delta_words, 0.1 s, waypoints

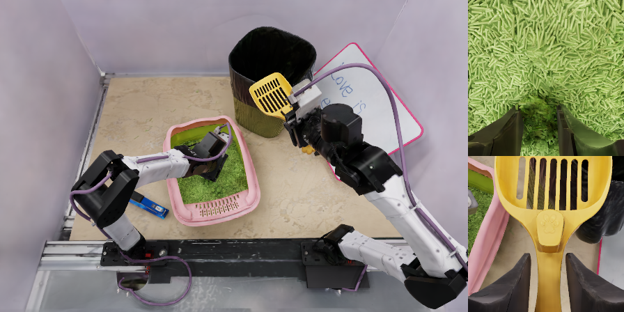R 148 602 432, -41 35 84, 84 -22 50, 26. L -77 911 433, 21 87 45, 89 2 -46, 29. Camera 946, 0 88 48, 100 0 0

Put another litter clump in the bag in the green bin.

R down 40 near 40 tipaway 4 cw 5 tipleft 1 close 18 L up 15 near 5 tipnear 1 close 29
